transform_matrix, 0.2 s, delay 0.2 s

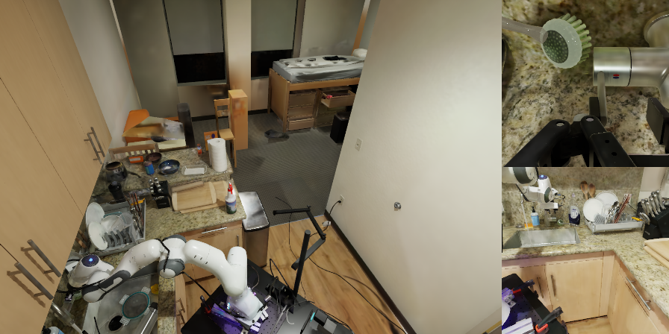R 680 598 291, 41 46 -79, -75 66 -1, 45. Camera -483 492 1614, 50 -63 -59, -79 -62 0
matrix: -0.519 -0.749 0.411 0.680 -0.593 0.662 0.458 0.598 -0.615 -0.006 -0.788 0.291; gripper: 0.045

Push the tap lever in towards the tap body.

matrix: -0.625 -0.661 0.414 0.658 -0.523 0.749 0.407 0.567 -0.579 0.038 -0.814 0.315; gripper: 0.064
